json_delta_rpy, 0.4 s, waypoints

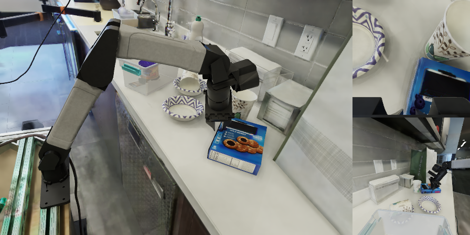R 475 -62 52, 41 40 -82, 85 -49 19, 21. Camera 111 -522 463, 35 75 -56, 92 -37 9

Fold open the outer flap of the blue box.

{"arm": {"position": {"x": 6.1, "y": -5.0, "z": -5.9}, "rotation": {"roll": -2.1, "pitch": -0.7, "yaw": 0.1}}}
